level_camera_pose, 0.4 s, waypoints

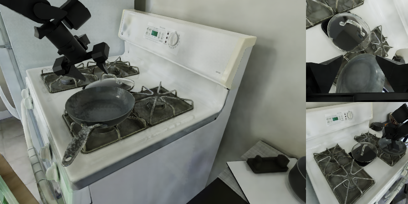R -184 263 586, 40 84 37, 92 -39 -11, 86. Camera 394, 3 52 85, 100 -6 0
R454566397540584537592461489086

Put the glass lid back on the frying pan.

R456574426536581546589485456086
